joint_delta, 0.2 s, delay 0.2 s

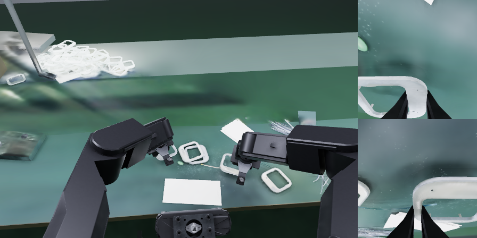R joints -76 33 107 -78 42 60 -11, 529 -264 43, 31 -16 -94, 42 91 -2, 8. L joints 76 2 -112 35 -43 -54 36, 606 70 44, 17 7 -98, -41 91 0, 23. Camera -46 25 858, 72 -5 -69, -7 -100 -1

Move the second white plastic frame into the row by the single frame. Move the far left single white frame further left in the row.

R496489499501501501495492 L503488510513515480489477
